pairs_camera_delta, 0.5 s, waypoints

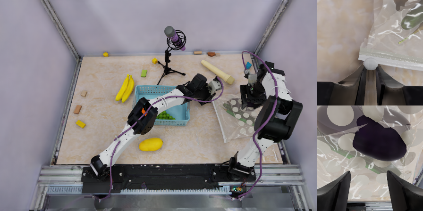R 459 3 984, 3 37 93, 100 -2 -3, 56. L 284 -33 1082, 81 8 58, 27 83 -49, 15. Camera 964, -3 -48 -87

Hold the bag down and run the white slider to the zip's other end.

R: position x=+4 y=+20 z=+22 rotation rx=-3.9 ry=-0.4 rz=+0.3 grip=+1 | L: position x=-1 y=-13 z=+2 rotation rx=+0.6 ry=+0.6 rz=-0.9 grip=-1
